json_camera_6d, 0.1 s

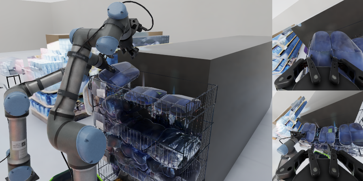R -40 -187 1039, 11 37 92, 80 52 -30, 52. L -170 -157 1477, 47 18 86, 68 55 -49, 59. Camera 1648, 0 -95 -31
{"right": {"position": [-0.040, -0.187, 1.039], "rotation": [0.592, -0.769, 0.242, 0.799, 0.520, -0.302], "gripper": 0.052}, "left": {"position": [-0.170, -0.157, 1.477], "rotation": [0.559, -0.818, -0.135, 0.680, 0.545, -0.491], "gripper": 0.059}}

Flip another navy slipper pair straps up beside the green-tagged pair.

{"right": {"position": [-0.032, -0.181, 1.038], "rotation": [0.556, -0.792, 0.252, 0.819, 0.470, -0.330], "gripper": 0.052}, "left": {"position": [-0.168, -0.140, 1.484], "rotation": [0.547, -0.836, -0.054, 0.696, 0.489, -0.526], "gripper": 0.019}}
